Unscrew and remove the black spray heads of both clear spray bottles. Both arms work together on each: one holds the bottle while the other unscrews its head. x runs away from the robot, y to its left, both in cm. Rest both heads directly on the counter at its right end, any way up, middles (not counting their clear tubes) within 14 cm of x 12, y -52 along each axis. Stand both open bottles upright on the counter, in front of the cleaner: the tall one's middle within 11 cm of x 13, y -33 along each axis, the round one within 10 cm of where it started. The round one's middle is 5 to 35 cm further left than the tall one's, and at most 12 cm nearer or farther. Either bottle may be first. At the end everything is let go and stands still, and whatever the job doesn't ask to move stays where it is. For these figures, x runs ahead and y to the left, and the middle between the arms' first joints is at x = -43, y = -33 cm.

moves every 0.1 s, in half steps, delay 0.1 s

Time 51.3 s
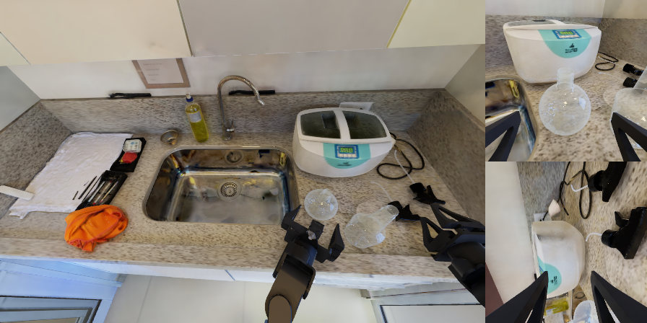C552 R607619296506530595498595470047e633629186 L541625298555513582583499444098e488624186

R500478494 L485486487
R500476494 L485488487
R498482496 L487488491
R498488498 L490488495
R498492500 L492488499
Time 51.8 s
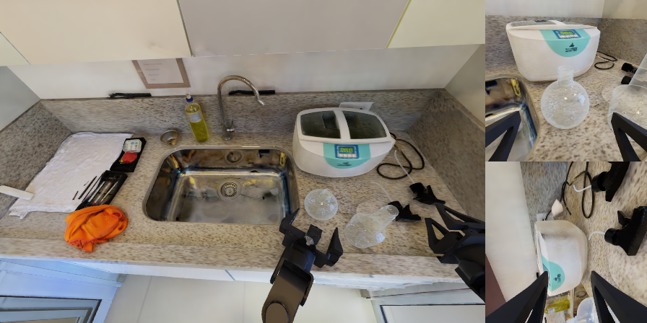C552 R607616294506530595498596470047e635629186 L540625296555514582583499444098e487624184

R498492500 L492488499
R498494500 L492490499
L492490499
L494492498
L498496498
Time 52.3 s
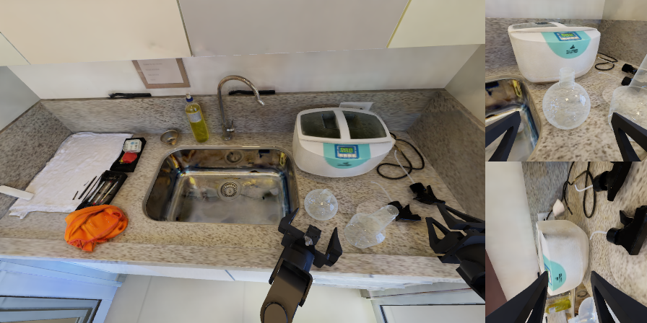C552 R607615294506529595498596471047e635629186 L539624295555513582583499445098e487624183

L498498500
hold
hold
hold
hold
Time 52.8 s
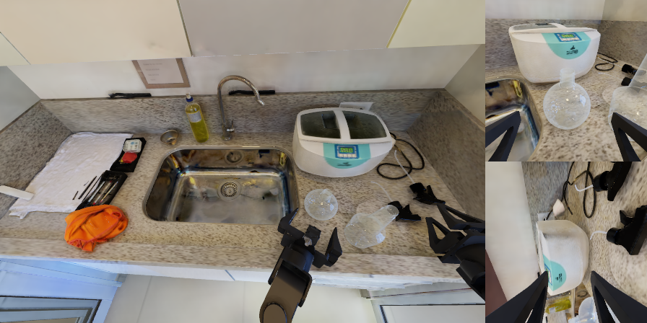C552 R607615294506529595498596471047e635629186 L538623295555513582583499444098e486624183

hold
hold
hold
hold
hold
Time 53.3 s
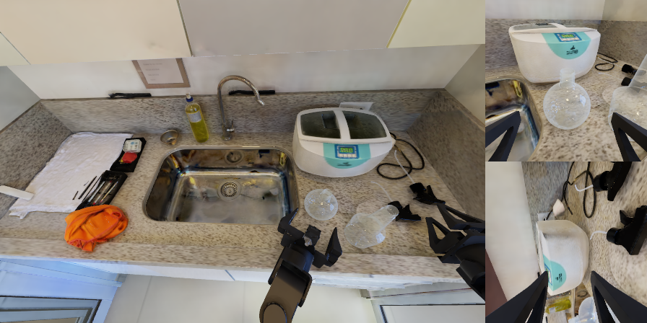C552 R607615294506529595498596471047e635629186 L538623295555513582583499444098e486624183

hold
hold
hold
hold
